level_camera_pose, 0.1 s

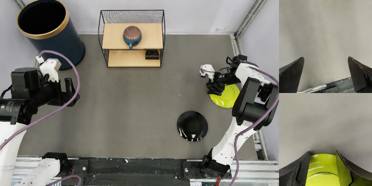R 346 887 421, -53 83 20, 31 -4 95, 50. L -287 666 292, 26 72 65, 97 -17 -19, 88. Camera 906, -1 91 40, 100 1 0
R586722355447583520531496595050 L428667323526572565597483481088

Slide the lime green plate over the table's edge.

R602726346458590510528503596050
